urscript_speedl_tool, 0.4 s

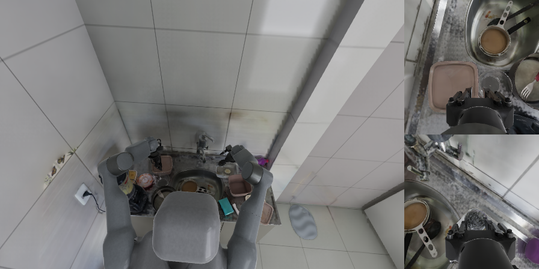R 192 1160 795, -24 92 32, 80 0 60, 42. L -283 1134 724, 13 99 3, 16 0 -99, 30. Camera 1400, 2 72 69, 100 -3 0

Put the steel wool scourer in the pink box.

speedl(in_tool([-0.035, 0.000, -0.049, 0.02, 0.00, -0.03]), a=5) # right
rq_move(142) # right
speedl(in_tool([0.000, 0.000, 0.000, 0.00, 0.00, 0.00]), a=5) # left
rq_move(170) # left
